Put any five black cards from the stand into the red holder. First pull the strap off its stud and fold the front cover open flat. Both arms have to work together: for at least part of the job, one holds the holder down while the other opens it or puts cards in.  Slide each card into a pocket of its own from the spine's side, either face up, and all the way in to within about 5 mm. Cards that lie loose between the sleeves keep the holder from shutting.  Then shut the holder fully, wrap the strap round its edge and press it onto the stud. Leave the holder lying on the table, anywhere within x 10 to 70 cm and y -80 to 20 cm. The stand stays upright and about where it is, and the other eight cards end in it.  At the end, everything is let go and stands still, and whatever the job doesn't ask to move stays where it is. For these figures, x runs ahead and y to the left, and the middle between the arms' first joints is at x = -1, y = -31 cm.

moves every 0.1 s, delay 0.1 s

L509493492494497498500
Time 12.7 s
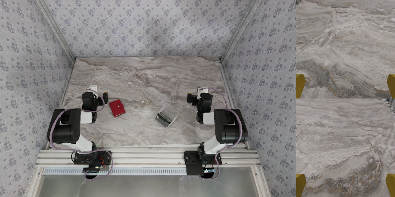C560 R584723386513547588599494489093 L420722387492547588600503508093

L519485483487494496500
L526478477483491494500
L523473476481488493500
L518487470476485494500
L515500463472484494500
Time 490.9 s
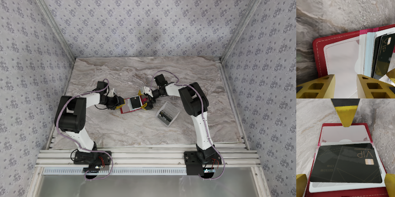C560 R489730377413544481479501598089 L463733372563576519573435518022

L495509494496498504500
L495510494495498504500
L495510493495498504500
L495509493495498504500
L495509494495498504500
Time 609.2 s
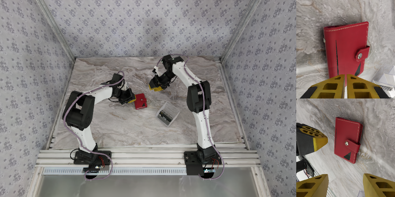C560 R509712387436574478569568526039 L482726377561578514576438518000

R500506500
R500506500
R500505500
R500505501
R500504501
R500504500
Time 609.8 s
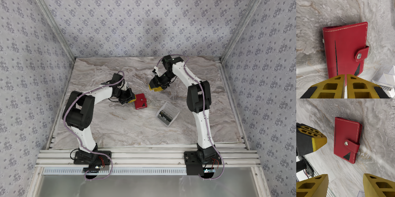C560 R509712387436574478569568526039 L482726377561578514576437517000

R500504500
R500503500
R500502500
R500502500
R500502500
R500502500
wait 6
L491489498499499501519
L482477496499500500519
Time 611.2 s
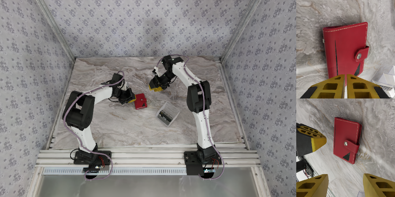C560 R509713387436574478569568526039 L482726377561578514576438518007

L472469493500500500529
L466465489500501500518
L473473485499502499523
L481484484497503499515
L489492483496503499508
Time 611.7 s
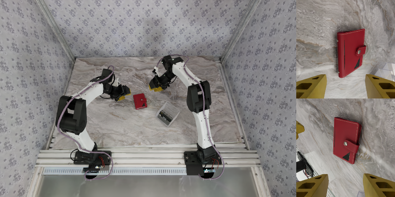C560 R509713387436574478569568526039 L469716378559578518576438518050

L493494485496503499500
L495492488498503498500
L495490490499502498500
L495490491
L495490491
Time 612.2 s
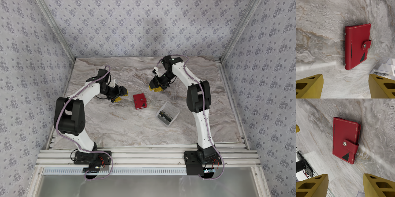C560 R509713387436574478569567526039 L466715376559579516577439519050

L497491492
L500493492
L502493493
L503493494
L503493494
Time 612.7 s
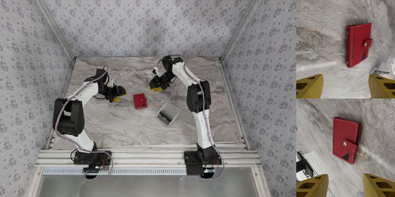C560 R509713387436574478569567526039 L464714376559579516577439518050

L503493495
L502495495
L502497497
L501499498
hold
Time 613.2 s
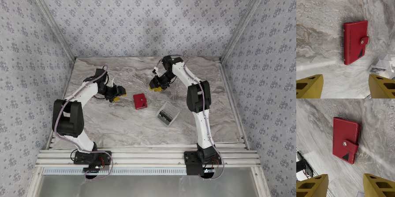C560 R509713387436574478569567526039 L465713374561578515576437518050

hold
hold
hold
hold
hold
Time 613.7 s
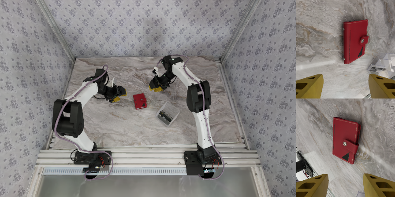C560 R509713387436574478569567526039 L465713374561578515576437518050

hold
hold
hold
hold
hold
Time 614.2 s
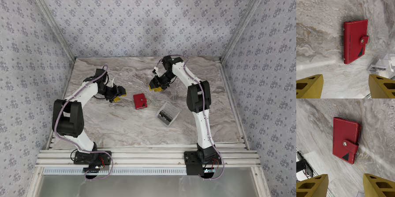C560 R509713387436574478569567526039 L465713374561578515576437518050

hold
hold
hold
hold
hold
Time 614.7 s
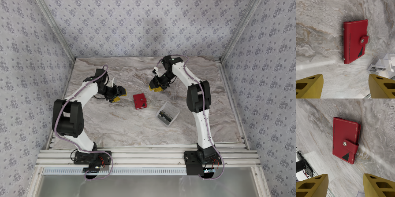C560 R509713387436574478569567526039 L465713374561578515576437518050

done
